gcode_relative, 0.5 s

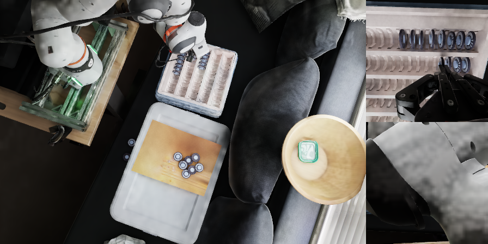R 372 297 -181, -2 0 -100, -6 100 1, 6. Camera 553 -318 1200, -7 20 -98, 94 34 0

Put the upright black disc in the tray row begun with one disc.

G91 G1 X0.8 Y0.1 Z0.0 A0.0 B0.0 C0.0 S0.0
